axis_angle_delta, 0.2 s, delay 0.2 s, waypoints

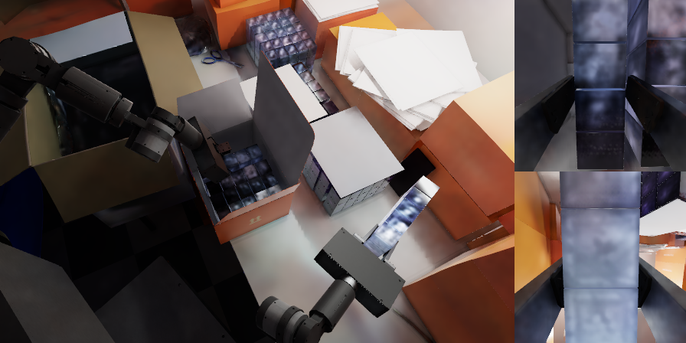R 610 -275 242, 93 2 -38, -1 100 1, 43. L 516 165 129, 32 -11 -94, -34 -94 -1, 53. Camera 266 -227 958, 33 33 -89, 71 -70 0

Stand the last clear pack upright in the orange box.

right position: -4.0 2.6 -0.2; rotation: -0.03 0.00 1.00 15.5; gripper: 0.0
left position: -0.2 0.0 3.4; rotation: -0.53 -0.81 -0.26 0.5; gripper: 5.2
